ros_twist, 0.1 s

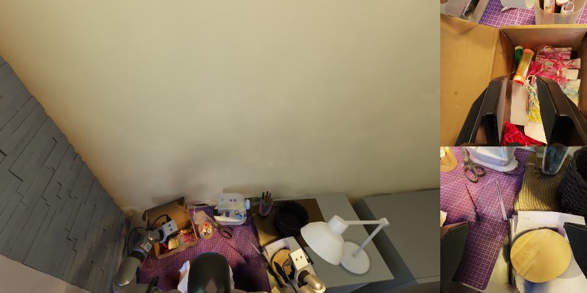R 164 -272 198, 74 35 -58, 39 -92 -5, 82. L 335 195 108, 46 -53 -71, -87 -44 -24, 26. Camera -88 -34 1122, 69 0 -72, -3 -100 -3

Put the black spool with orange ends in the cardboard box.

right_twist: {linear: {x: 0.000, y: 0.000, z: 0.000}, angular: {x: 0.00, y: 0.00, z: 0.00}}
right_gripper: {position: 0.082}
left_twist: {linear: {x: -0.014, y: -0.027, z: 0.012}, angular: {x: 0.32, y: -0.08, z: -0.31}}
left_gripper: {position: 0.025}
